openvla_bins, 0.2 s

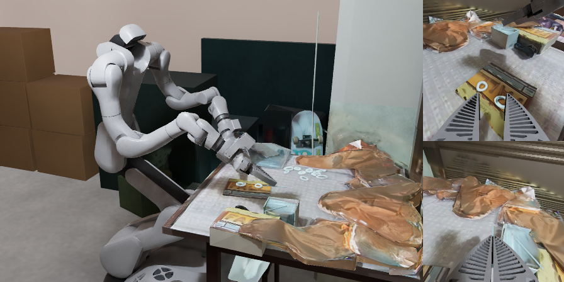R 232 157 1670, 81 58 4, -13 25 -96, 0. L 141 117 1951, 34 85 -41, -89 16 -42, 52. Camera 851, 0 -94 -34

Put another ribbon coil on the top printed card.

112 117 160 136 109 120 0 138 105 155 127 136 130 112
